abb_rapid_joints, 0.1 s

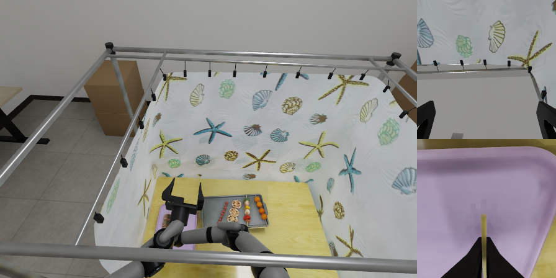R joints -45 -16 -97 -70 -50 5 -62, 291 247 24, 18 13 -98, -2 99 12, 3. L joints -147 88 -125 -149 -87 14 -45, 324 100 578, 99 -8 13, 7 99 10, 89. Camera -65 16 1212, 69 2 -72, 6 -100 2
T_ROB_R: MoveAbsJ [-44.9,-16.4,-97.1,-69.8,-49.6,5.4,-61.7], vmax, fine, tool0;
T_ROB_R: g_MoveTo 3.3;
T_ROB_L: MoveAbsJ [-147.4,87.6,-125.2,-149.3,-87.5,13.6,-45.4], vmax, fine, tool0;
T_ROB_L: g_MoveTo 89.0;

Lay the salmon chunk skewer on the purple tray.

T_ROB_R: MoveAbsJ [-44.3,-16.6,-97.3,-69.6,-49.9,5.5,-61.0], vmax, fine, tool0;
T_ROB_R: g_MoveTo 18.3;
